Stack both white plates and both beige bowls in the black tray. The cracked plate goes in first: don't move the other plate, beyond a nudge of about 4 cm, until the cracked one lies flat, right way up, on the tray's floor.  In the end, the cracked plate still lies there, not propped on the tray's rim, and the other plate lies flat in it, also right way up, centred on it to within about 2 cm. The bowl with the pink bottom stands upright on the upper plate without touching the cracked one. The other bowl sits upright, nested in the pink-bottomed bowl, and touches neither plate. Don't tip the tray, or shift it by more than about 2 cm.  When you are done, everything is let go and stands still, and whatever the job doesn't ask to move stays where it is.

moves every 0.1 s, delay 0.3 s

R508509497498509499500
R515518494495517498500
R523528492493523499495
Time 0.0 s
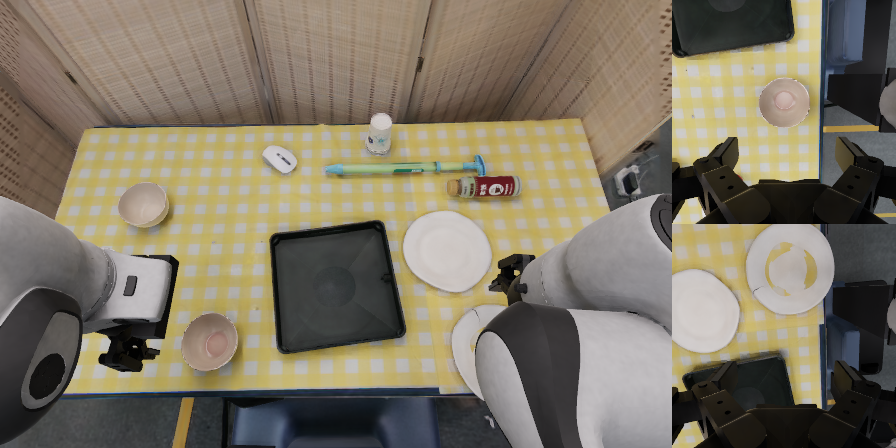C566 R560643270497600500493500400085e556558152 L434643270502600498500499400085e431559153

R525530493494528501495
R527532492494529503493
R526532491494529504500
R525532492495529505494
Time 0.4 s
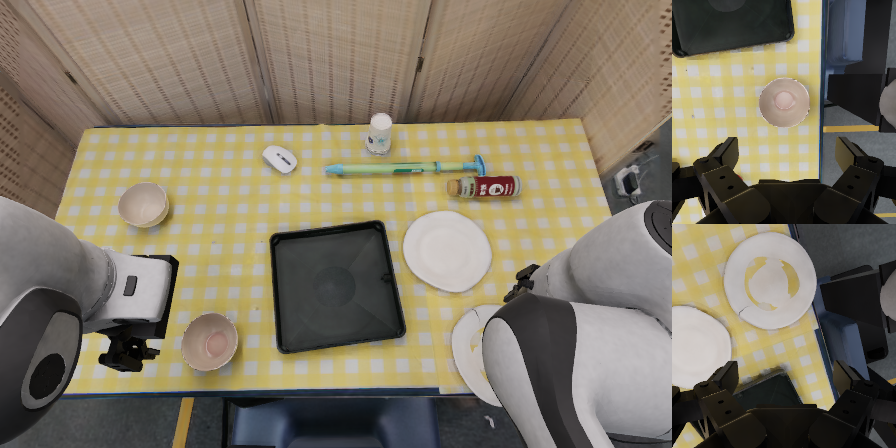C566 R567651267497600493465493407082e553556157 L434643270502600498500499400085e431559153

R526531492496529505500
R526531492496529505495
R525532492496529506500
R525532493497529507494
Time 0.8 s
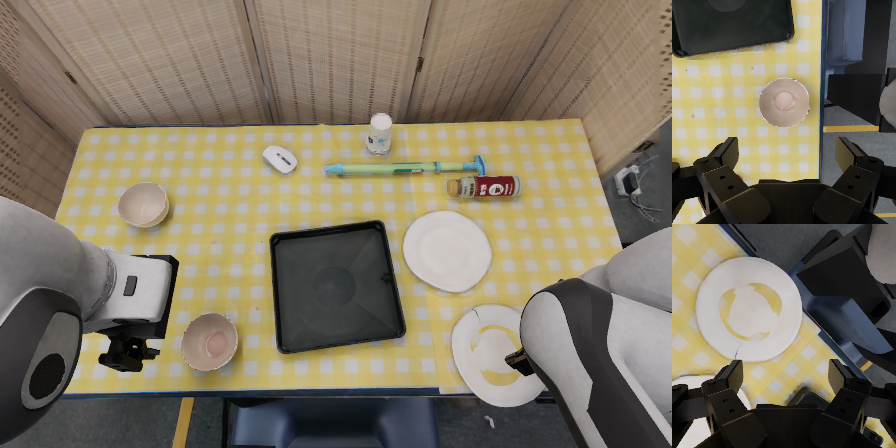C566 R578665263487598488428482433074e553552167 L434643270502600498500499400085e431559153

R526532492498529507500
R526531493499529506495
R526532493500529506500
R526532493501529507495
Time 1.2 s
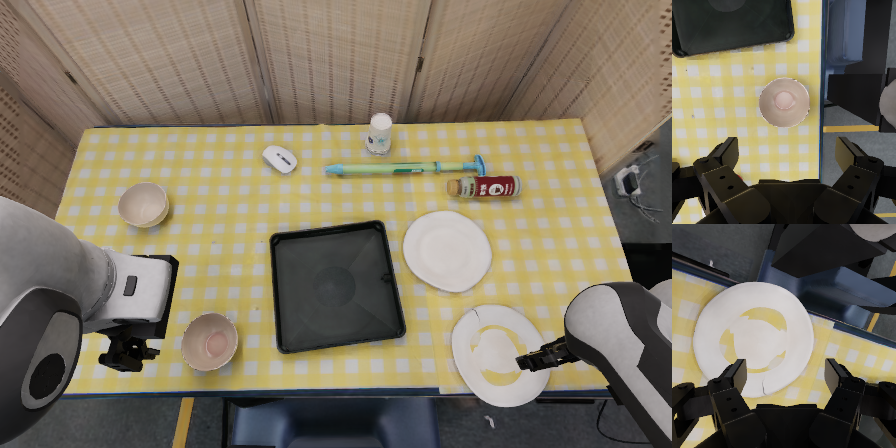C566 R589678260473596491408471472068e557550179 L434643270502600498500499400085e431559153

R526532492502529507500
R523528494502524506494
R519524496502521505500
R514516499502515503500
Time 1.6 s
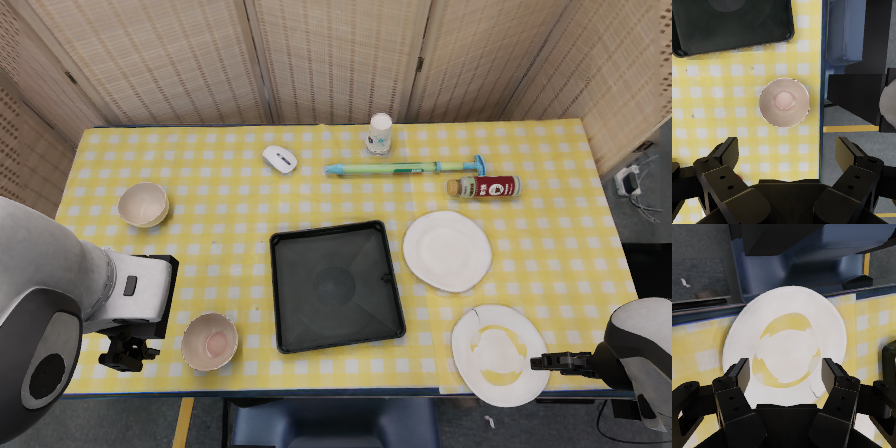C566 R600692256462592506409462515062e565551191 L434643270502600498500499400085e431559153

R511512498502510502500
R504505499501505501500
R502502500
hold
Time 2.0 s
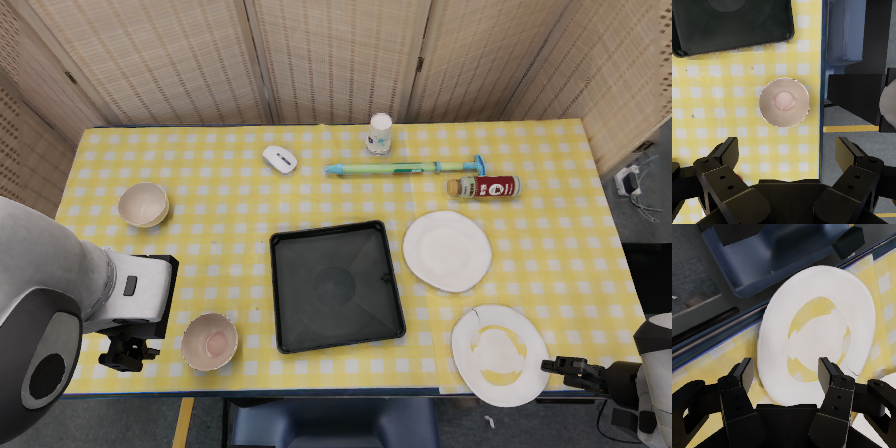C566 R608700254460590519419455539058e572553200 L434643270502600498500499400085e431559153

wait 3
R498500498500503500500
R496501496500507500500
R495510496500505500500
R496518499
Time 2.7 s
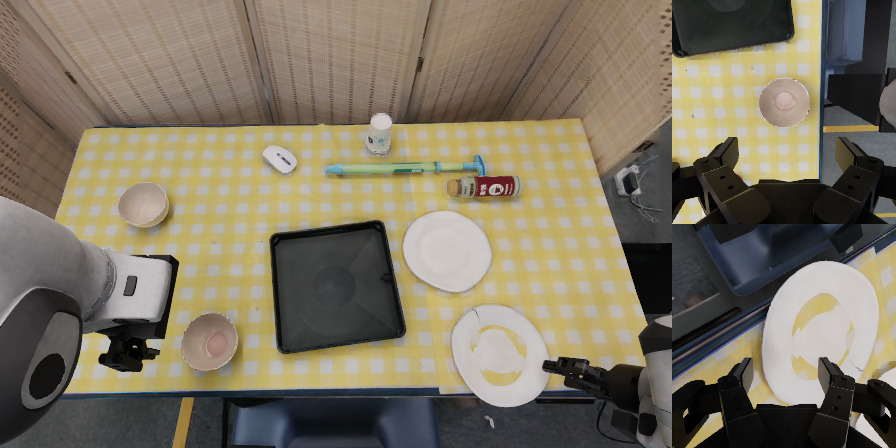C566 R608701254460589521421455541058e573553201 L434643270502600498500499400085e431559153

R497521503
R498518504
R500510502
R501507500
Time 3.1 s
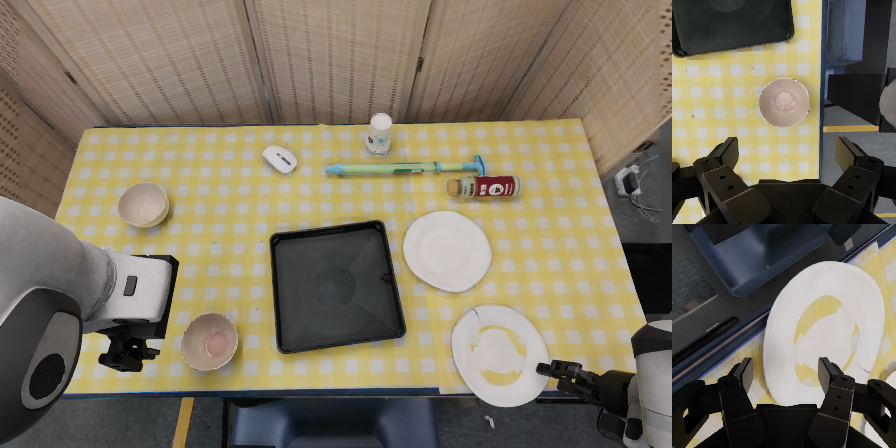C566 R606706253461589523424455546058e574554204 L434643270502600498500499400085e431559153

R502506500
R502506499
R502507499
R502508499
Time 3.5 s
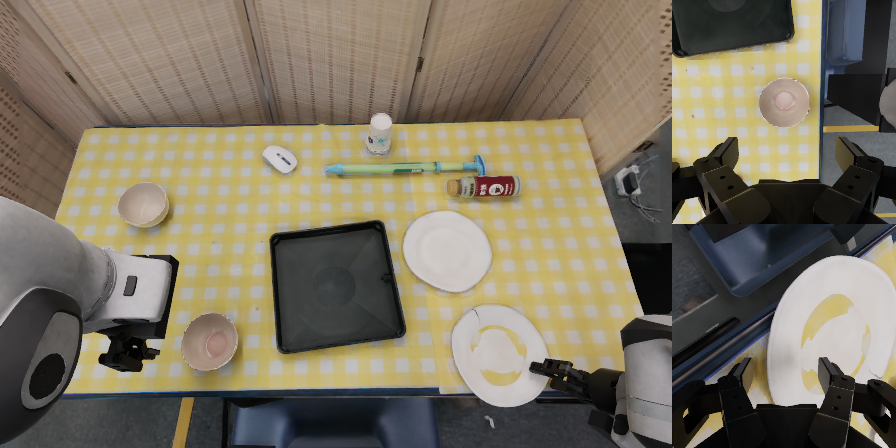C566 R606710254461589523423455546058e576556209 L434643270502600498500499400085e431559153

R500508500
R499506501
R495503504
R491502506
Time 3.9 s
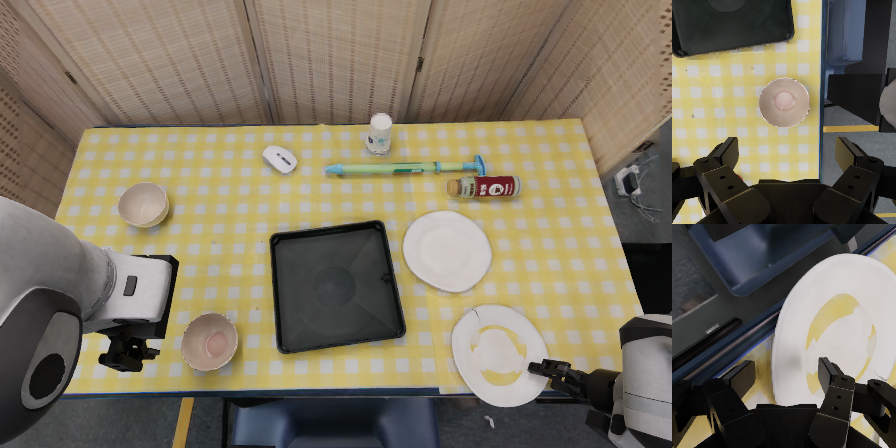C566 R606713254461589523423454546058e577557212 L434643270502600498500499400085e431559153

R489502507
R489501506
R496499501500500500460
R503498497500500500460
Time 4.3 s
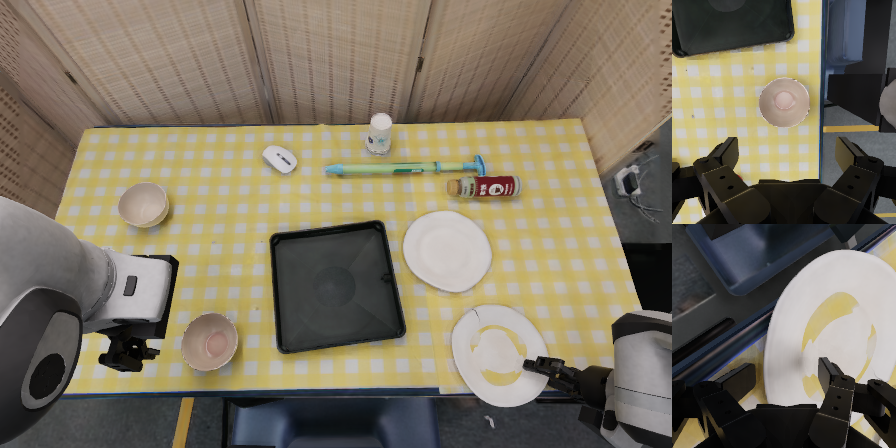C566 R604714255461589523423455545058e577557213 L434643270502600498500499400085e431559153

R508496494500500500460
R509495493500500500460
R507492494500500500466
R506491495500500501476
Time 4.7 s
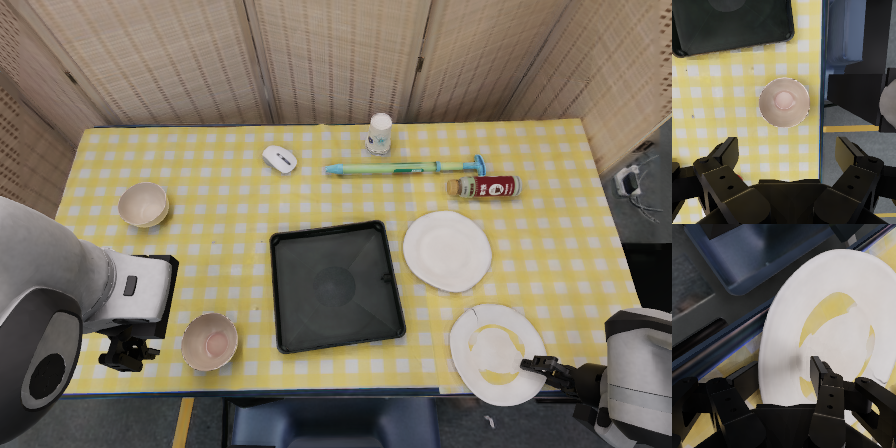C566 R603713256461589523423455546039e576557213 L434643270502600498500499400085e431559153

R500473499504500507486
R498459500508499512490
R497446500510500516491
R498447499509500516493
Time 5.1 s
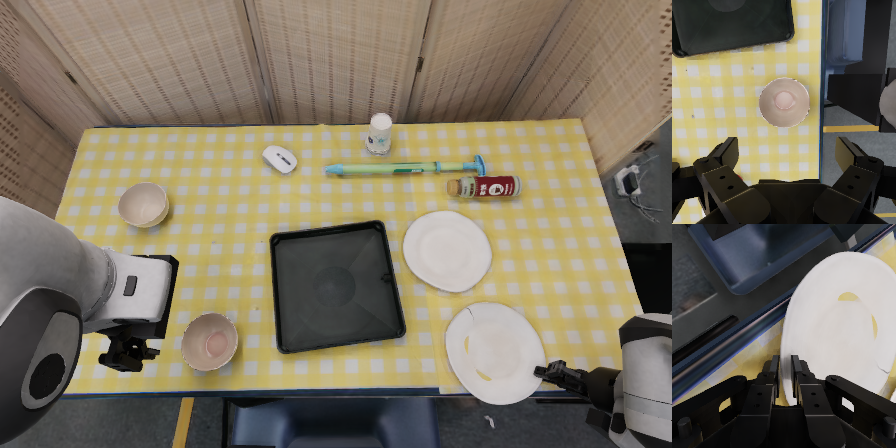C566 R606709255460588524424453545010e576555208 L434643270502600498500499400085e431559153

R497461500507499512500
R498473500505499508500
R497489500502500504500
R500496499
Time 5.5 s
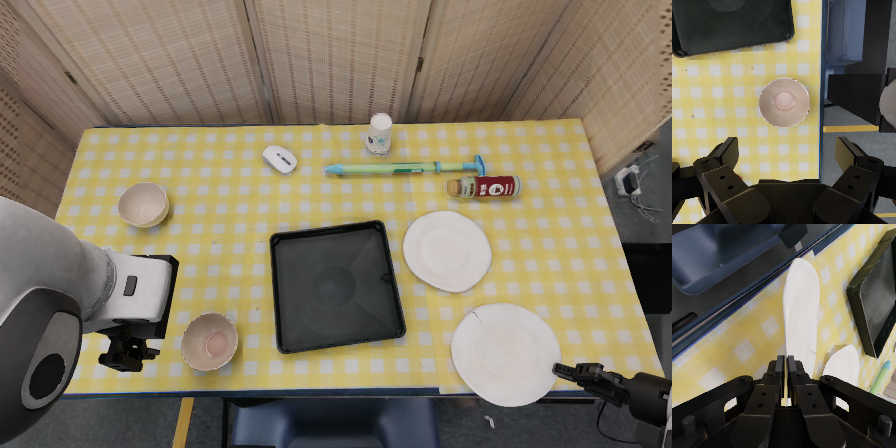C566 R604688255442574535437432537003e572552195 L434643270502600498500499400085e431559153

hold
hold
hold
R494485501
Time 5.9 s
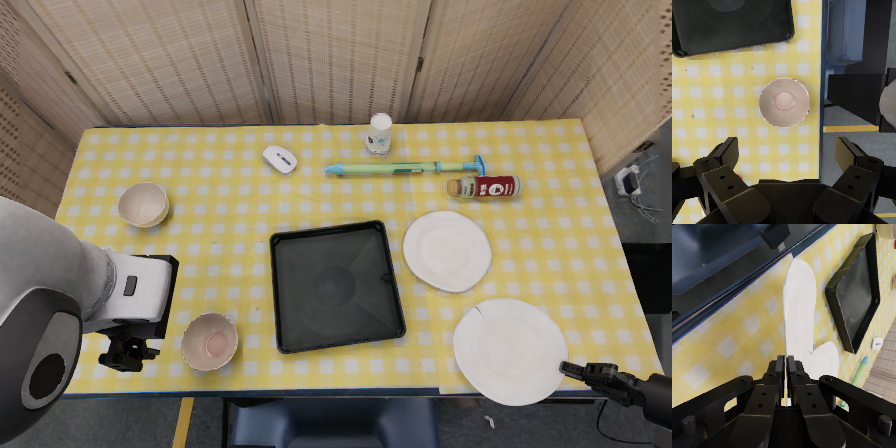C566 R604684256438569537440428535003e571551191 L434643270502600498500499400085e431559153

R489469504499499500497
R470459514
R457464520
R444484524499499500497
R445495526
R444502527500499500497
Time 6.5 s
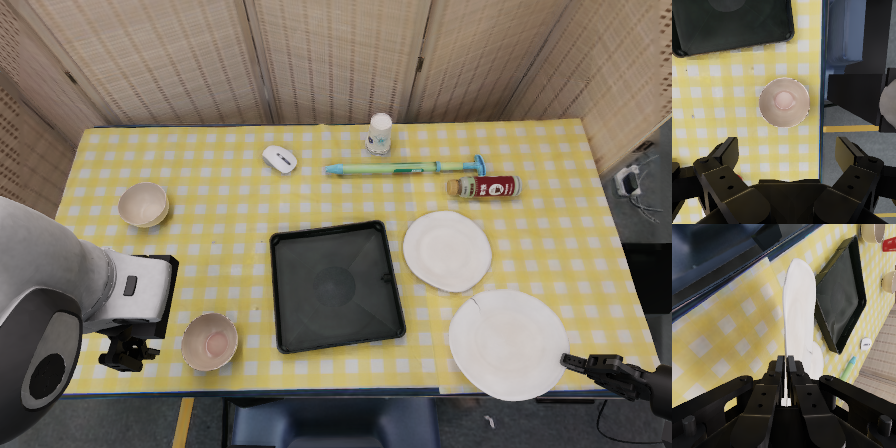C566 R596671259438569536440428535003e563551181 L434643270502600498500499400085e431559153

R443501528
R443499528
R444500527500499499497
R444500527
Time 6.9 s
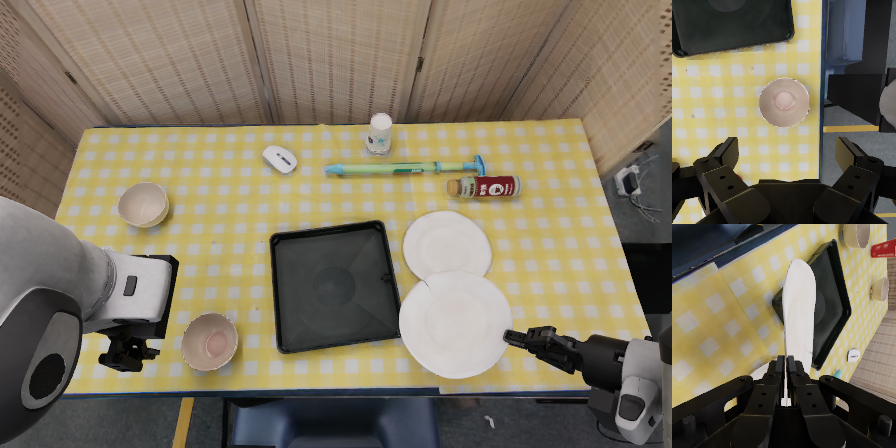C566 R571668269437569534439428534003e555552171 L434643270502600498500499400085e431559153

R444500529
R444501529500500500497
R444501529500499500497
R448505528
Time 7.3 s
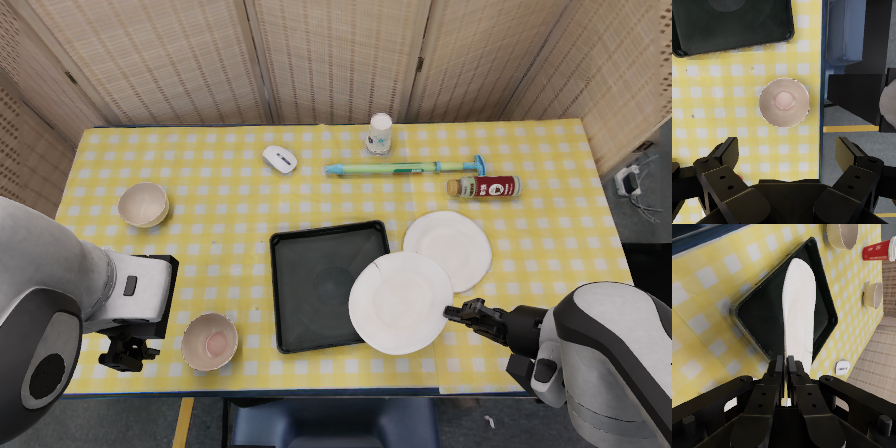C566 R546668279437570533438428533003e554552171 L434643270502600498500499400085e431559153

R451509526
R466517518501500500497
R479522512
R494526505
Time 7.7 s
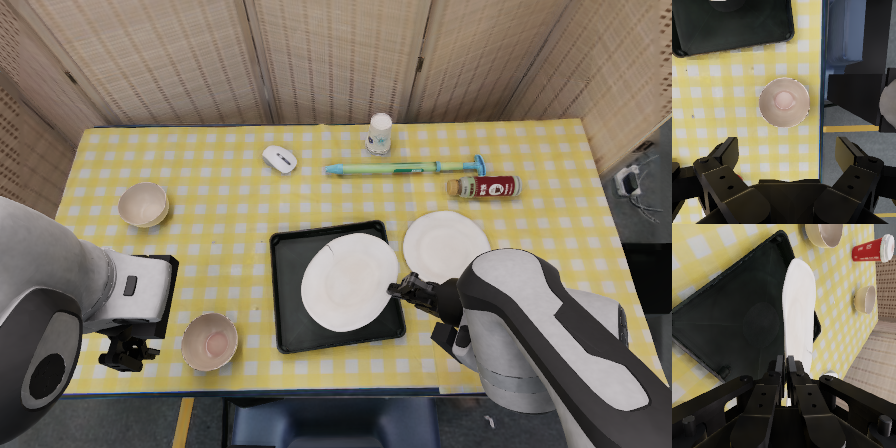C566 R523669289436570532438429532003e554550180 L434643270502600498500499400085e431559153

R497527503
R499531502
R500536502
R503534500499500499497
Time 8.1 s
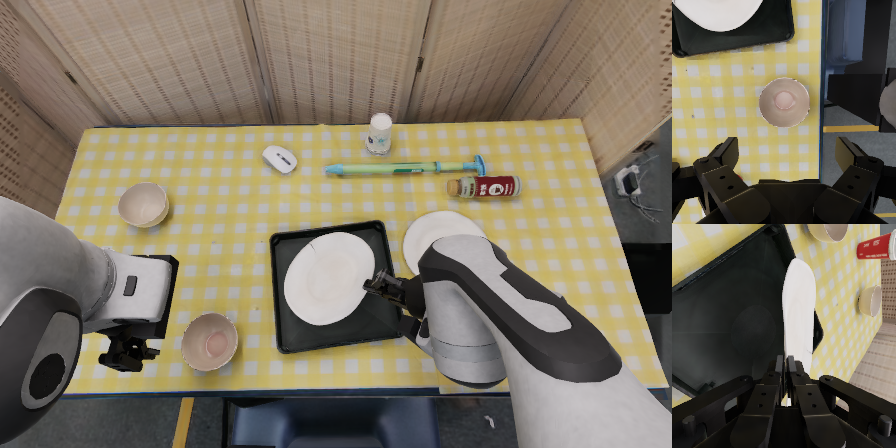C566 R515679292436570532438428532003e553551195 L434643270502600498500499400085e431559153

R506527500
R506521499500500498497
R505523498
R504524499499500498497
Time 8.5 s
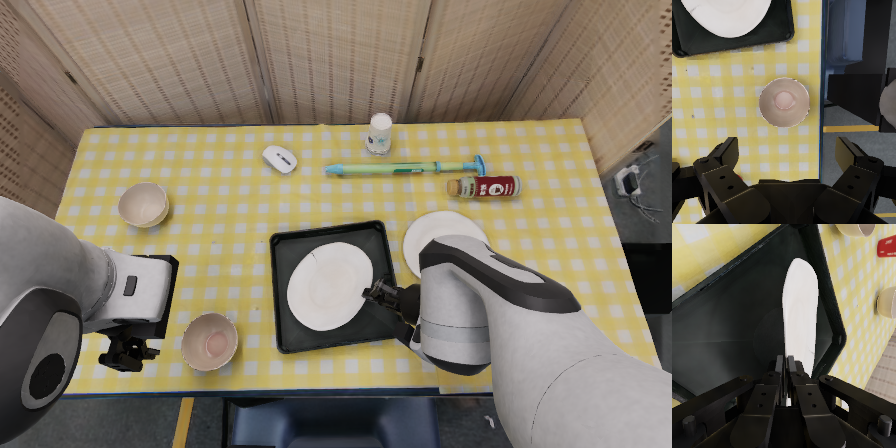C566 R516693292437571531437429533003e553553209 L434643270502600498500499400085e431559153

R503522500
R502519500499500498496
R501518500
R500511500500500499514
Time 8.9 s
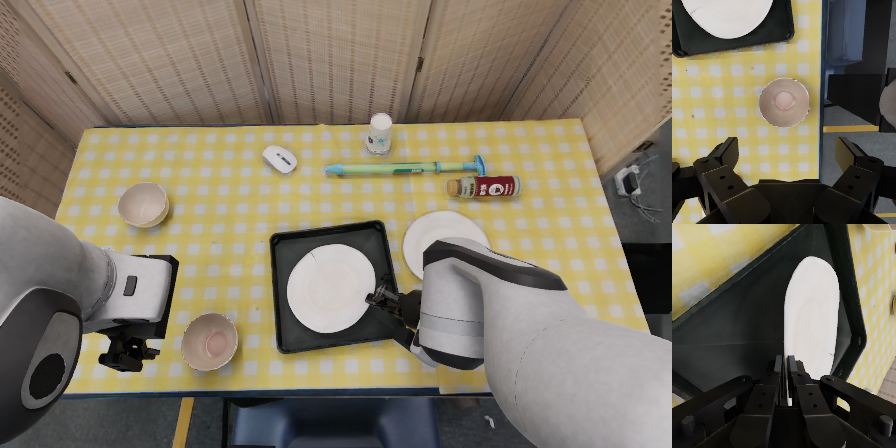C566 R518702291438572531436431533004e553556218 L434643270502600498500499400085e431559153

R500504500500500499513
R500499500500500499512
hold
hold
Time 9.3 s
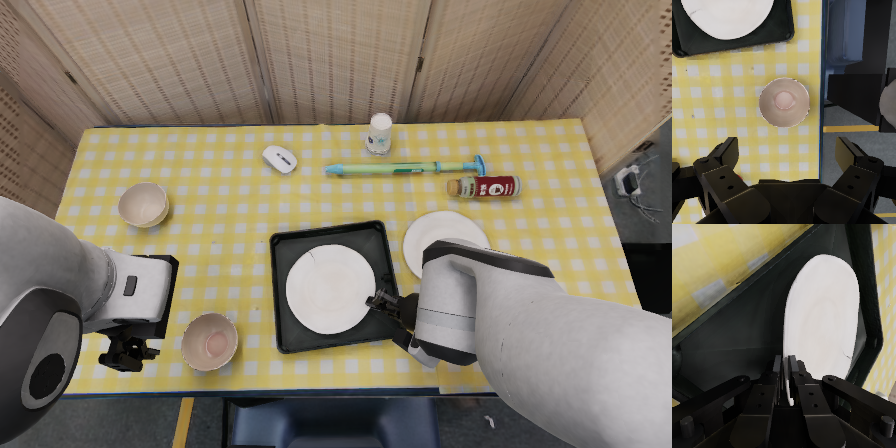C566 R518707291439573531435432534011e553559223 L434643270502600498500499400085e431559153

hold
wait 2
R507496496
R514492492
R520479490
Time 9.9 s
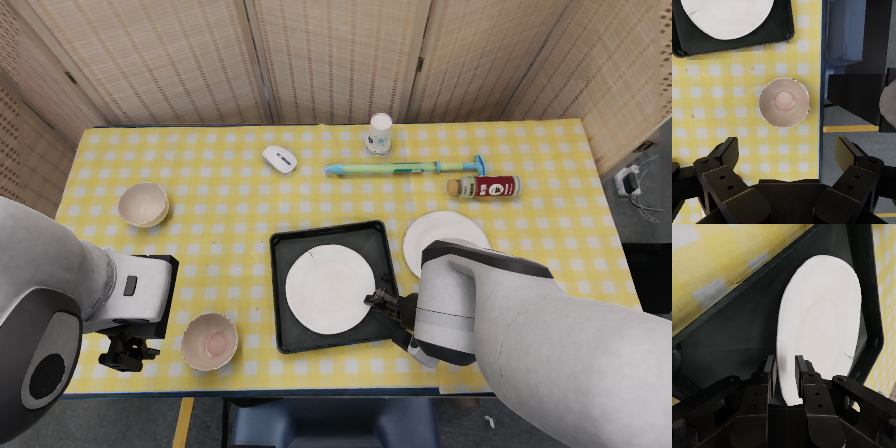C566 R518707291440574531435432534018e553558222 L434643270502600498500499400085e431559153

R519469490
R515469494
R512477497
R526484505498508498507
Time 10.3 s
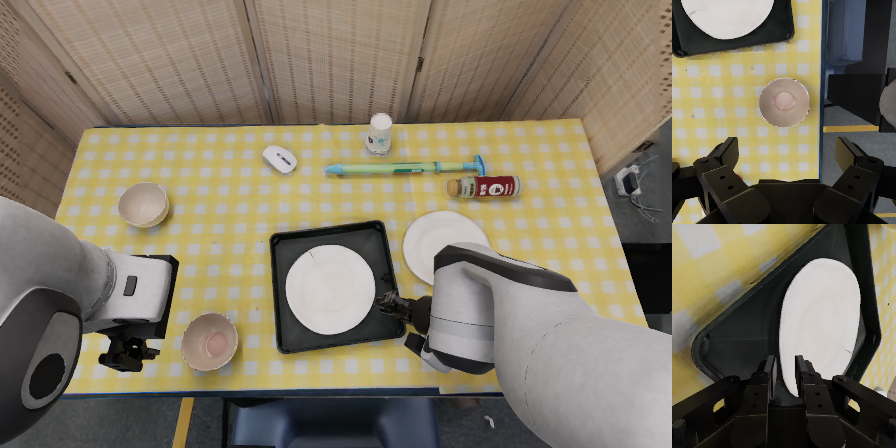C566 R525702288440574531434433534018e554556216 L434643270502600498500499400085e431559153

R543484511497516496507
R556489514495523493517
R560496514492527492512
R563504516491528492521
